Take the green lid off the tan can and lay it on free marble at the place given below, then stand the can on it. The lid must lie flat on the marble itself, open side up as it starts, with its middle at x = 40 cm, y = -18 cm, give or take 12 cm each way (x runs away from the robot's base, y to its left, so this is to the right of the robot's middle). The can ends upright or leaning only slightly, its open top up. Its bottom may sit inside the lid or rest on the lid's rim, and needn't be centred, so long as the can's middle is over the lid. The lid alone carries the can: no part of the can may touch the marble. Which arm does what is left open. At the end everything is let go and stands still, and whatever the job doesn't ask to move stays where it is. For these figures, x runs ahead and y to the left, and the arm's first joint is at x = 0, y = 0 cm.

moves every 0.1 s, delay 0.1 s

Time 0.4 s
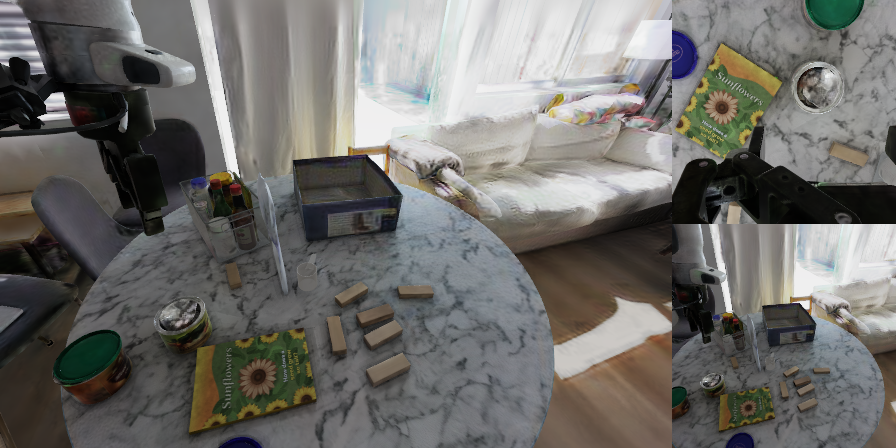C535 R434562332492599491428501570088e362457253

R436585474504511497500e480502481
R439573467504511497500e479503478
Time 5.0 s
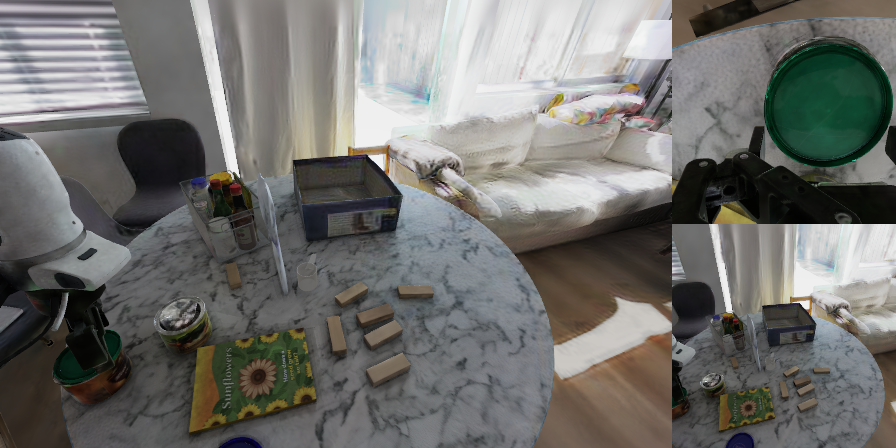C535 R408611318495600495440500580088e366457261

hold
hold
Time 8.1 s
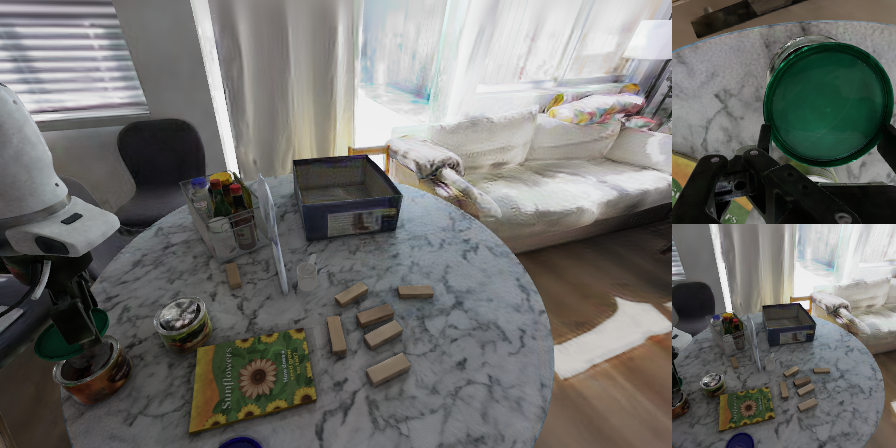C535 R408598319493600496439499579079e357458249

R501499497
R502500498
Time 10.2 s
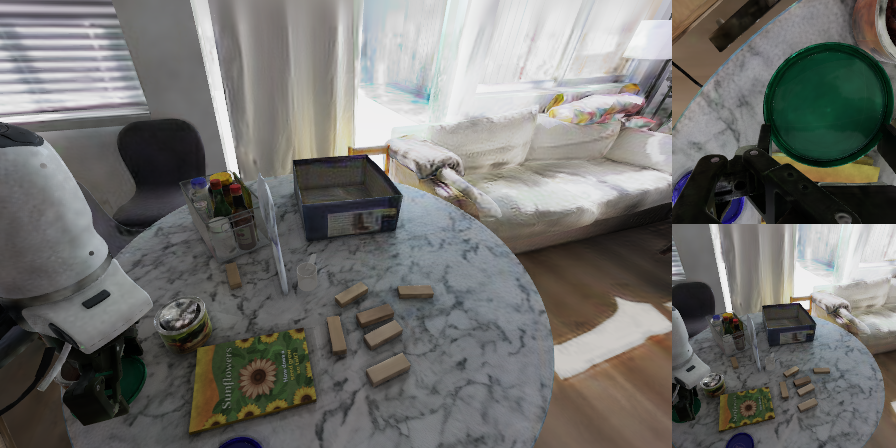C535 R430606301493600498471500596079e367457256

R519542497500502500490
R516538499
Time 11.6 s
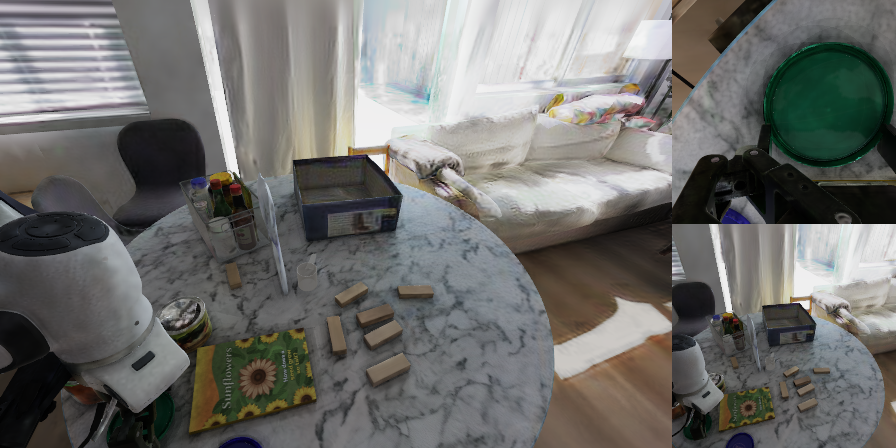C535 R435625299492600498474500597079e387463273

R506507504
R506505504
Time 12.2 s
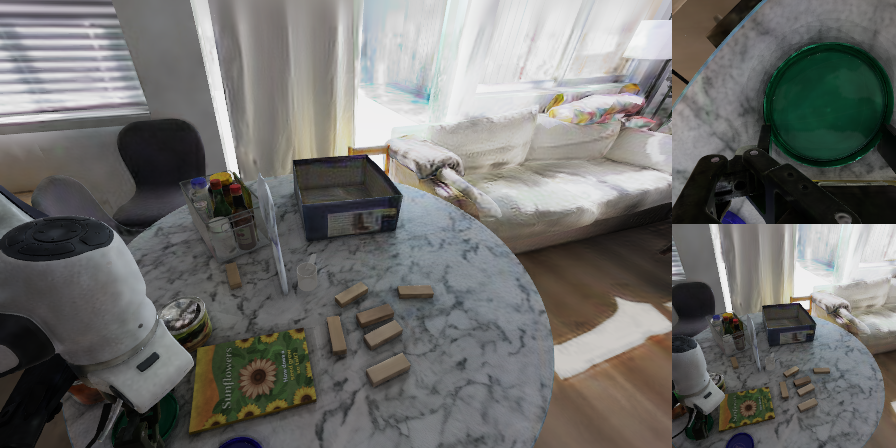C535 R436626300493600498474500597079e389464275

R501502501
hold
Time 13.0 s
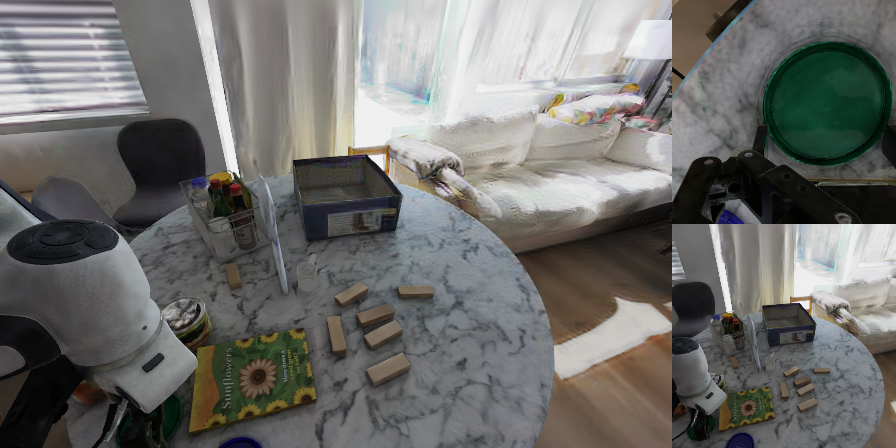C535 R437627300493600498473500596086e390464276

R504496501
R508493502
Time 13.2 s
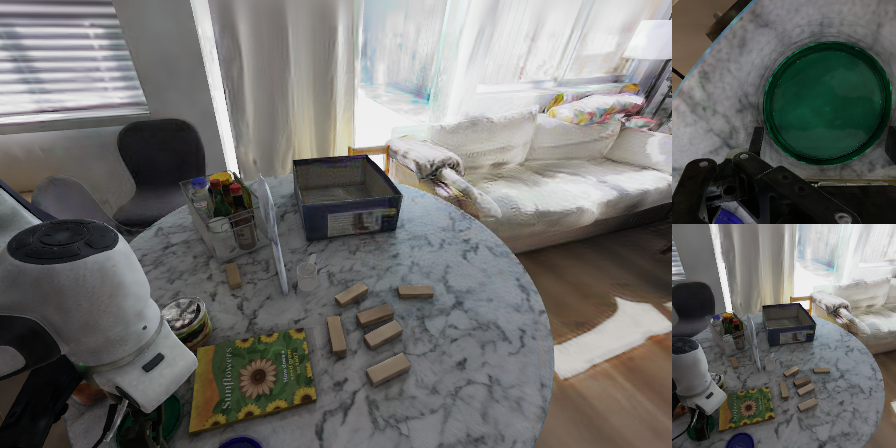C535 R437627300493600498473500596088e390464276

R511487503
R511481502
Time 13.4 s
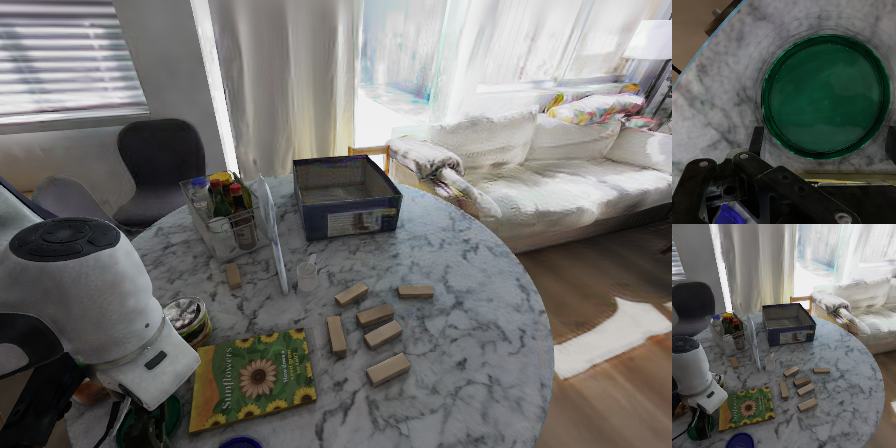C535 R438626301494600499473500596088e390464276

R507469500
R502457498
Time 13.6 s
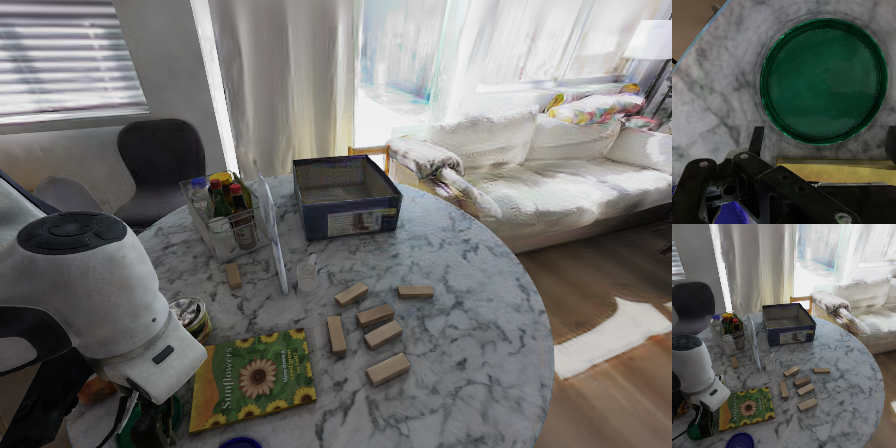C535 R440625301494600499472500596088e389464275

R498443497
R495433497
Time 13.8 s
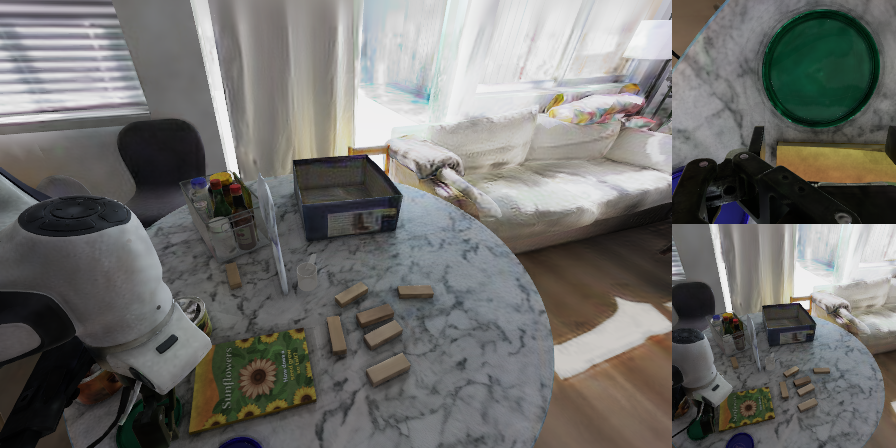C535 R442620302494600498472500596088e385462271

R494445496
R494461494
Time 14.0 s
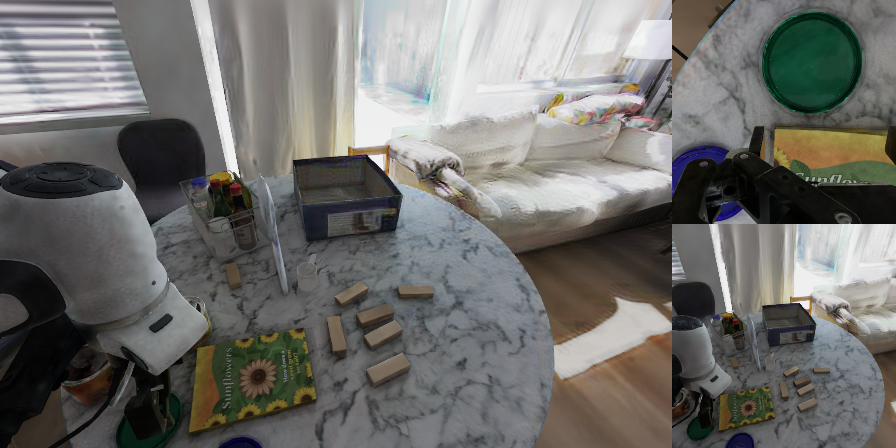C535 R442611303493600499472499596088e379459265

R494480491
R493493489498502501500
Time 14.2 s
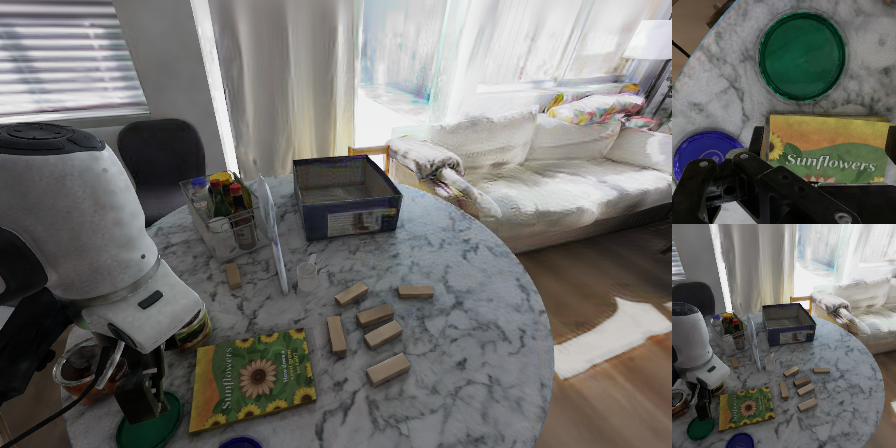C535 R442605304494600500472498596088e374458261

R493499488497502501500
R494500489497502501500
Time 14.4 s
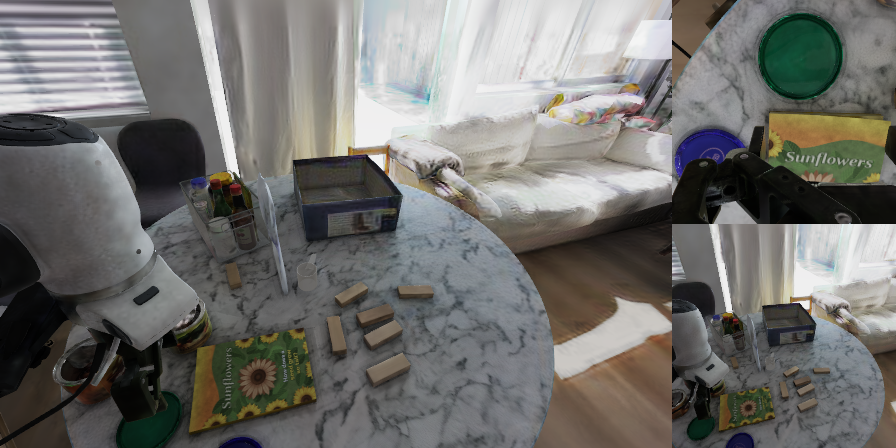C535 R442604304494600500472498596088e373458260

R495499489497502501500
R496498492
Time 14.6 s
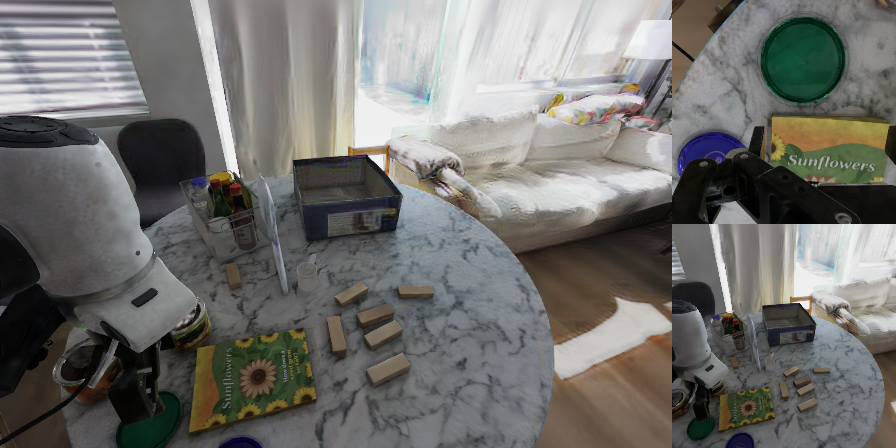C535 R441604303494600499472499596088e372458260

R497497494
R498497497
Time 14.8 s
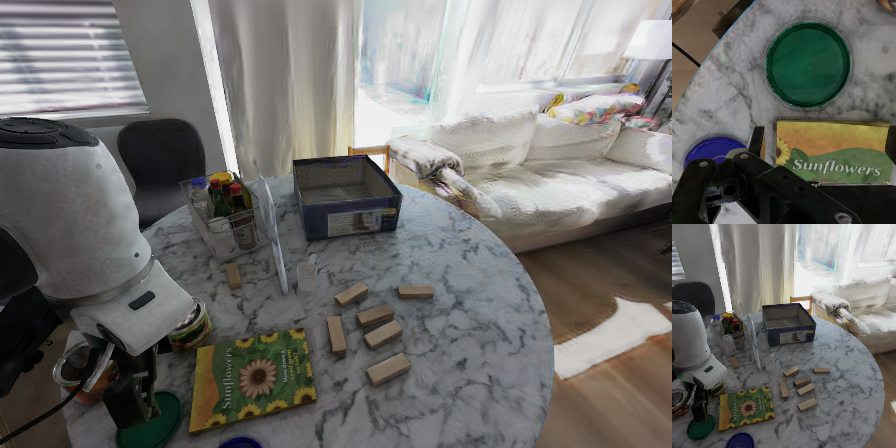C535 R441604302493600498473500596088e372458259

R499498498
hold
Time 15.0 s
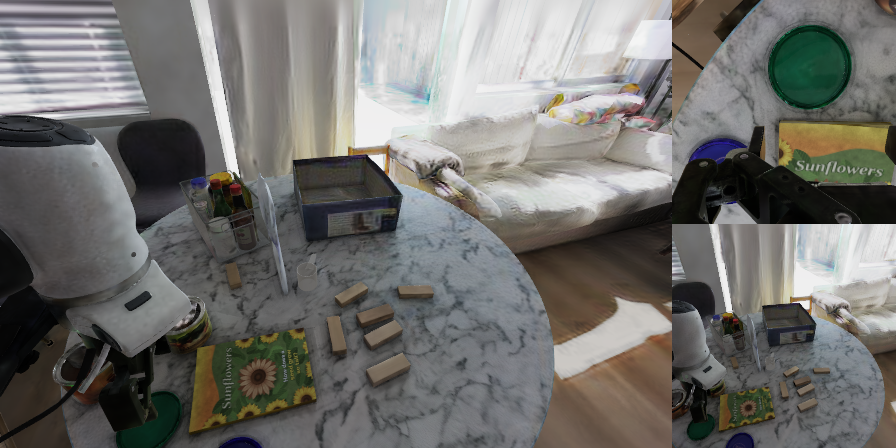C535 R440604301493600498474500596088e372458259

hold
hold
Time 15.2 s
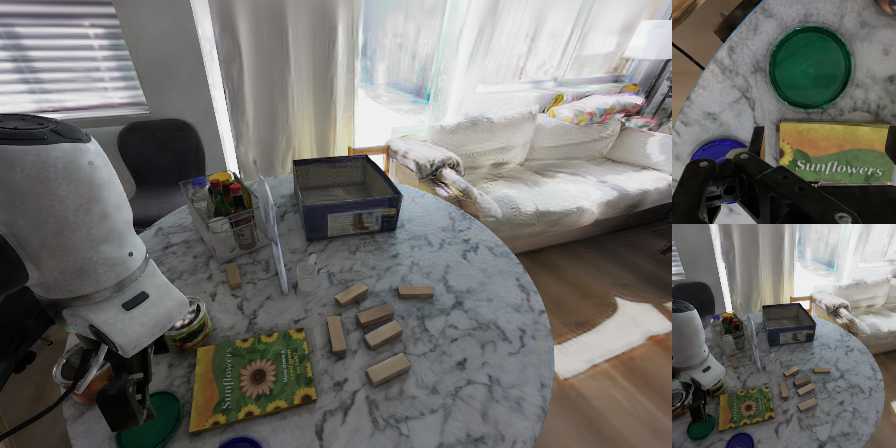C535 R440604301493600498474500596088e371458258

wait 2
R496500504
R490499507500498500500
R478497514500494500500
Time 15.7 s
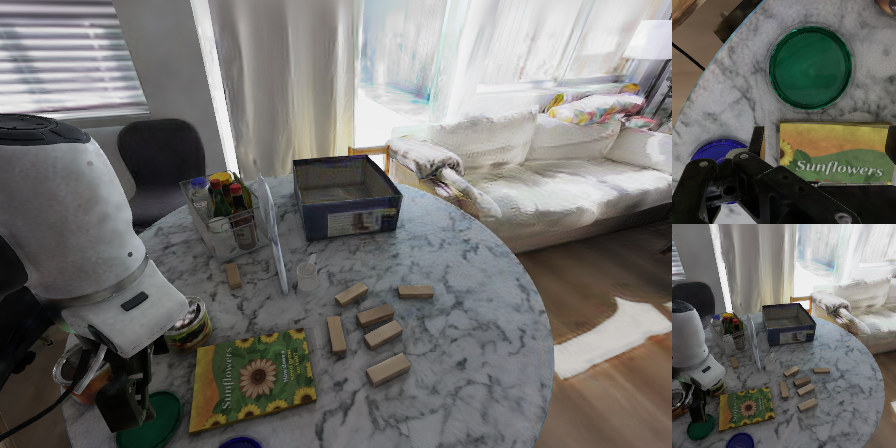C535 R440604301493600498474500596088e371458258

R466495522500491500500
R460494526500490500500
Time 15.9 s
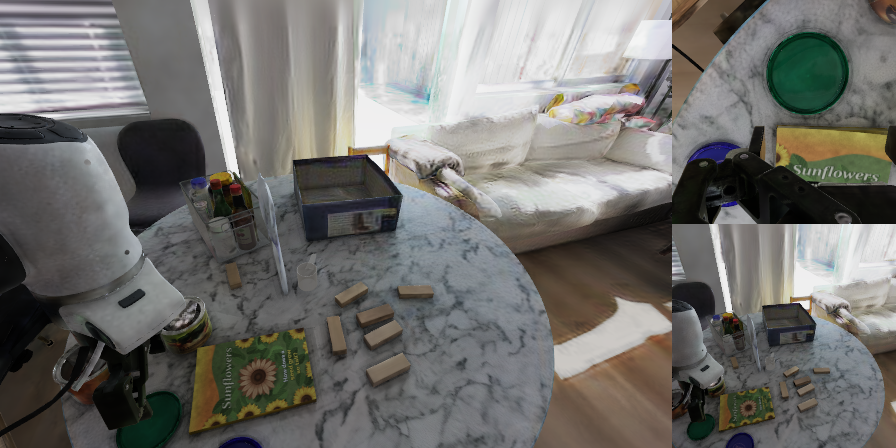C535 R437604302493600497471500596088e370458258

R457493528501486499500
R456494527501483499500
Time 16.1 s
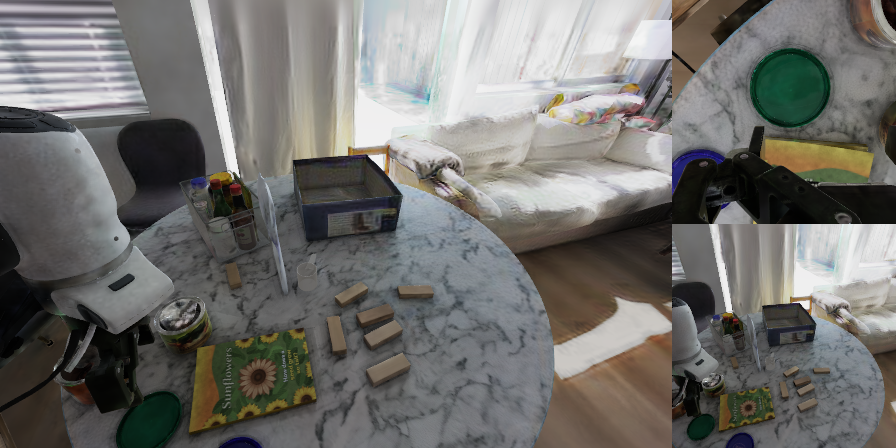C535 R432603306493600497465501594088e367457257

R457494526501481500500
R460495523501481500500
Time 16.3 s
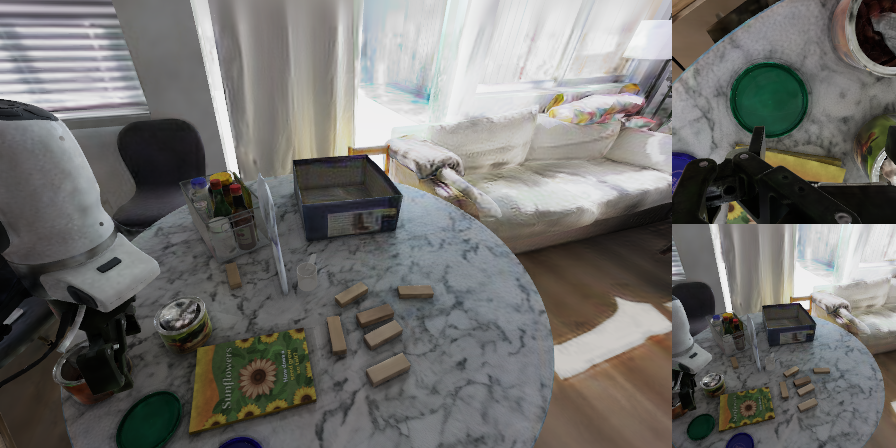C535 R426603309494600496458501591088e365457255

R469496518501484500500
R474499515501488500500
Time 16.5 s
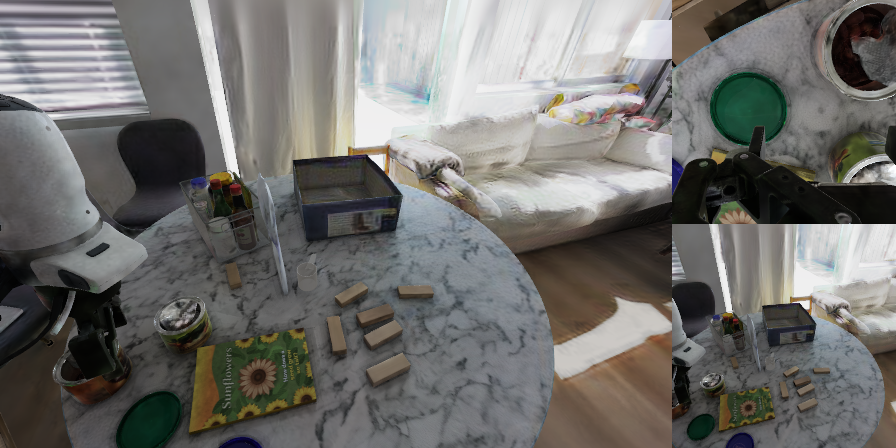C535 R420602313494600495450501587088e363457254

R478502513501491501500
R480504513501493501500
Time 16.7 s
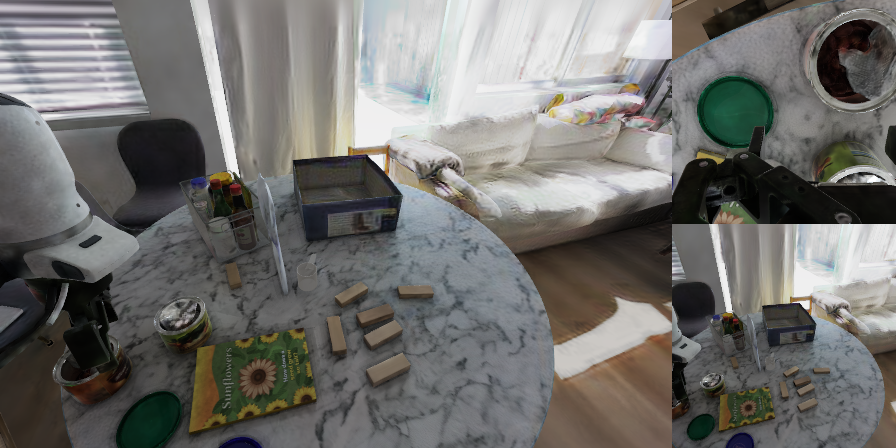C535 R417602314495600495446502584088e362457253

R482504513502494501500
R485504513502495501500
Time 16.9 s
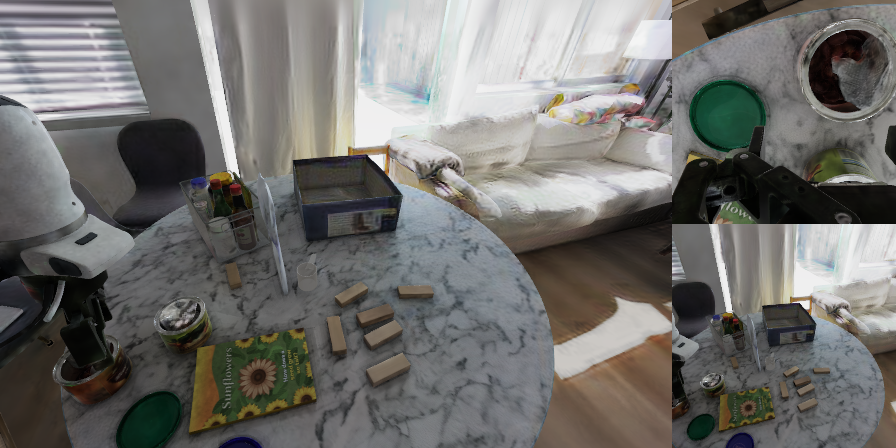C535 R414602315495600494443502582088e361457253

R486504513502496501500
R487504513503497500500
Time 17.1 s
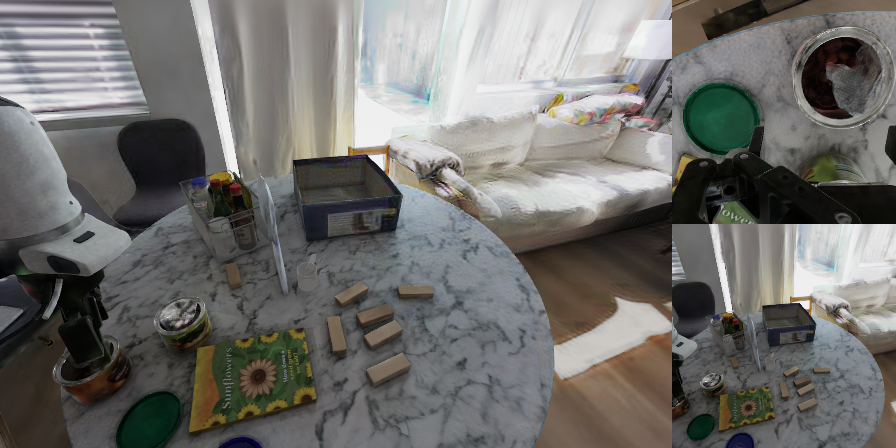C535 R412603316495600494442502581088e361457253

R488504513503497500500
R490504512503498500500
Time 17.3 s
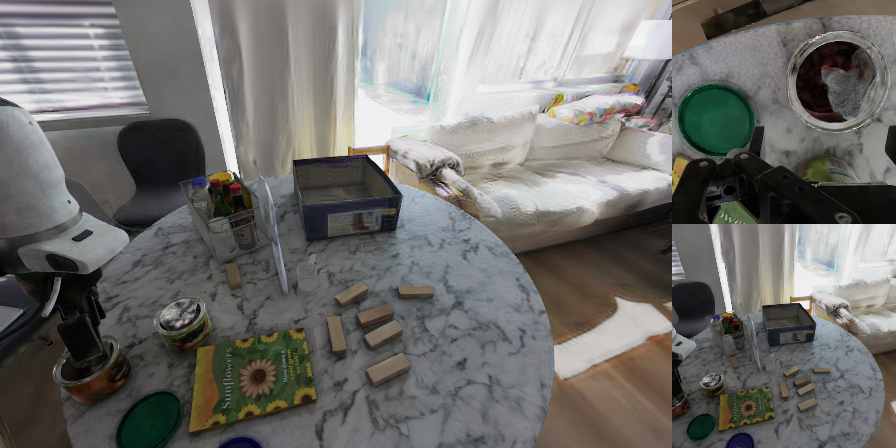C535 R411603316495600493440502580088e361457253

R493505510
R495506510
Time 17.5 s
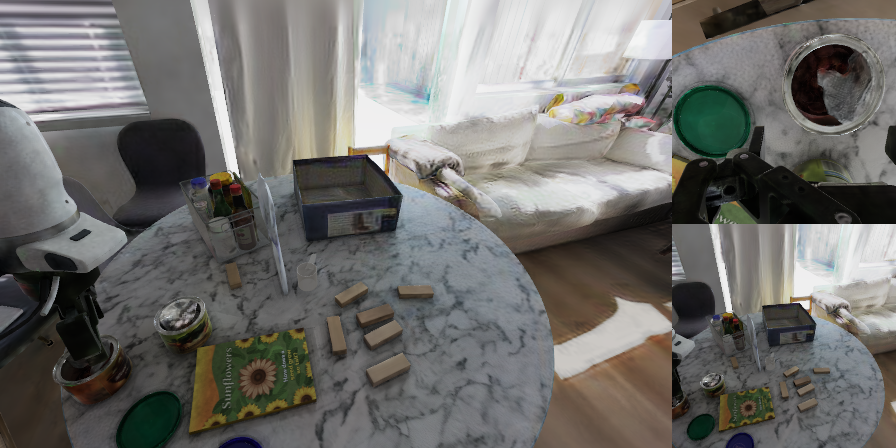C535 R410603317495600493440502580088e361457253

R496505509
R496505509
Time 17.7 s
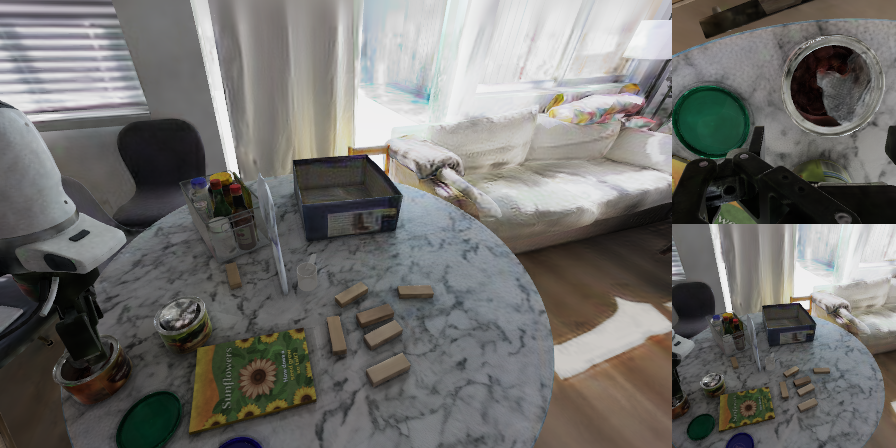C535 R410604317495600494439502580088e361457253

R496505510
R496504510
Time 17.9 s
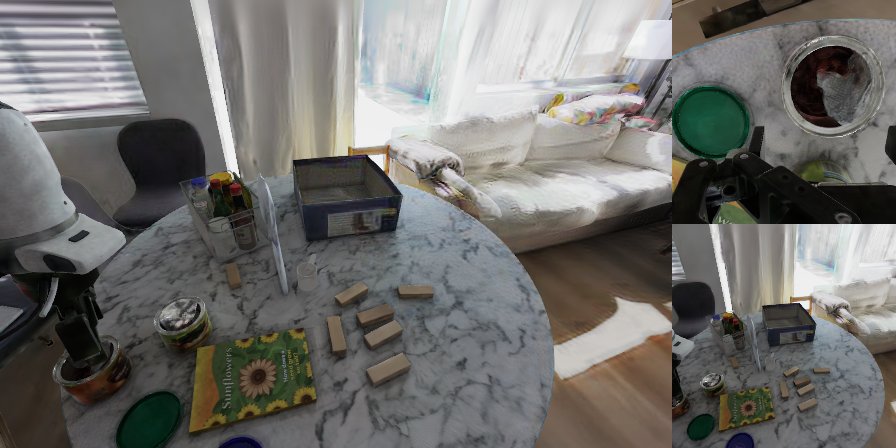C535 R410604317495600494439502580088e361457253

R496504510
R496504508
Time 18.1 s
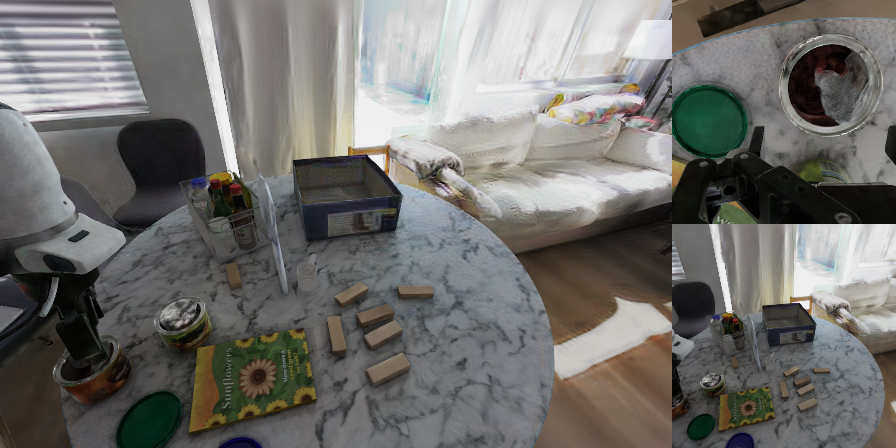C535 R410604317495600495440501580088e361457253

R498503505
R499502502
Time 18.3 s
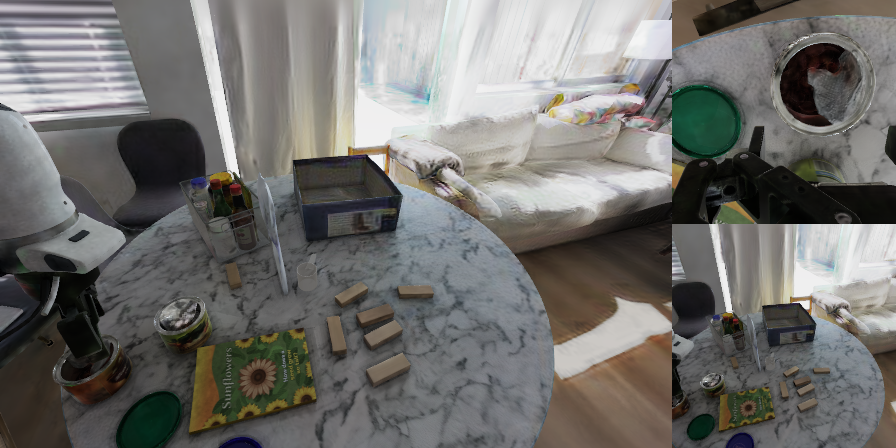C535 R409604319495600496440501580088e362457254

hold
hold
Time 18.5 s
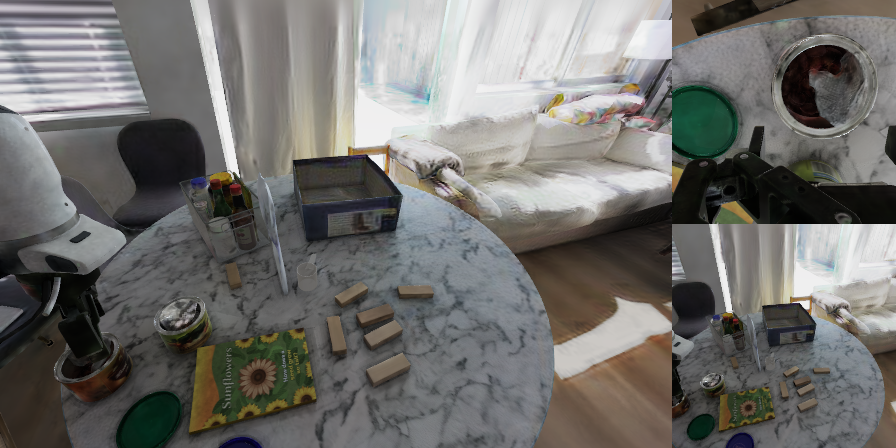C535 R409605319495600496440500580088e362457255

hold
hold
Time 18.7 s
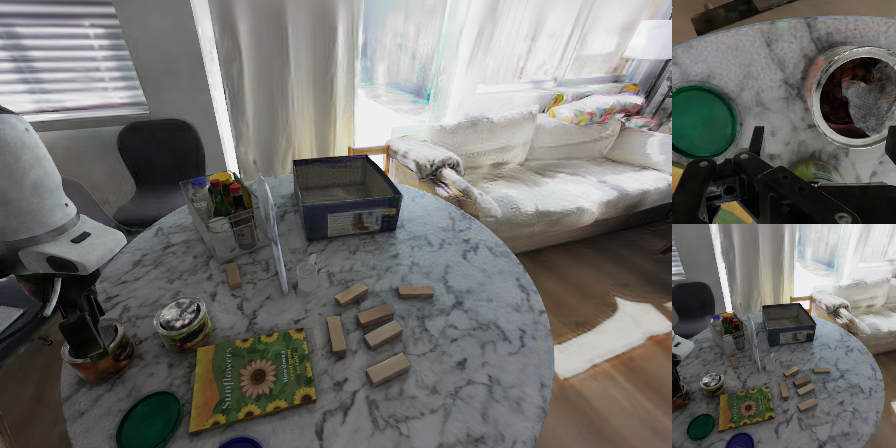C535 R409605319495600496439500579088e362457255

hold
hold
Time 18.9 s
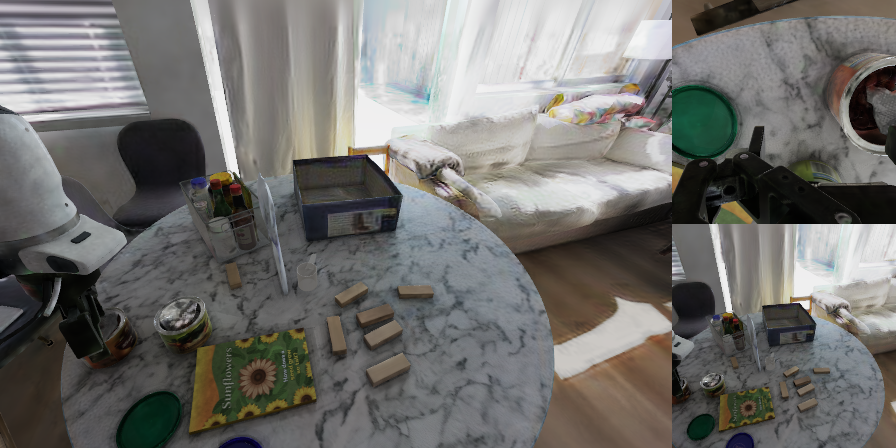C535 R409605319495600496439500579088e362457255

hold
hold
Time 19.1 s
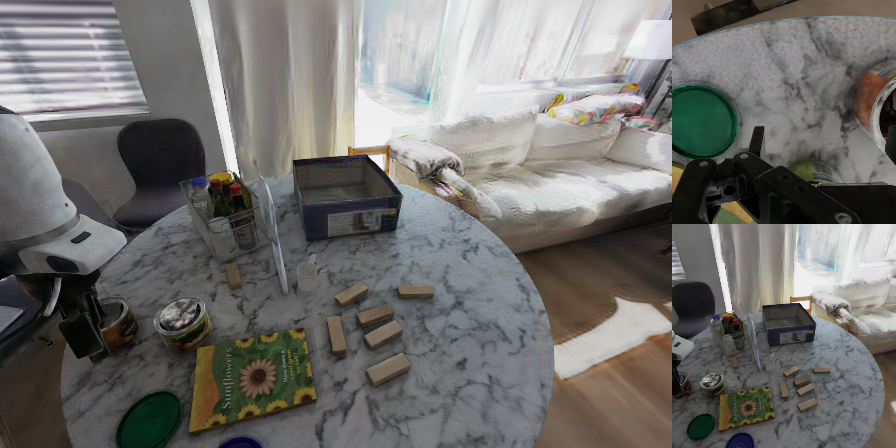C535 R409605319495600496439500579088e362457255

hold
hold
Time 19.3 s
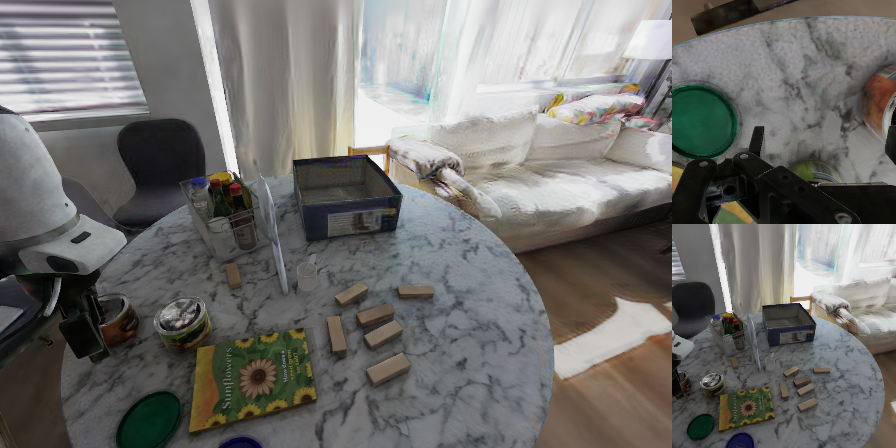C535 R409605319495600496439500579088e362457255

R496498524e507500513
R479498569e517502539
